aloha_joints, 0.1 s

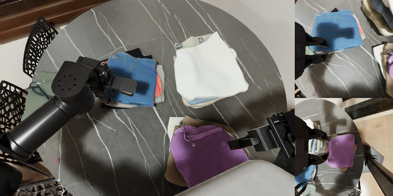R joints -116 -87 117 -140 20 -46 71, 256 -240 226, 12 11 -99, -19 98 9, 45. L joints -61 42 -68 -96 -26 26 -84, 515 173 125, 10 -5 -99, -90 43 -11, 22. Camera 164 62 844, 41 -5 -91, -12 -99 0
[-1.056, 0.725, -1.189, -1.672, -0.454, 0.451, -1.470, 0.24, -2.031, -1.518, 2.047, -2.438, 0.347, -0.802, 1.237, 0.48]

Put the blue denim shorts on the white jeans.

[-1.095, 0.741, -1.222, -1.689, -0.420, 0.467, -1.464, 0.50, -2.031, -1.518, 2.047, -2.438, 0.347, -0.802, 1.237, 0.50]
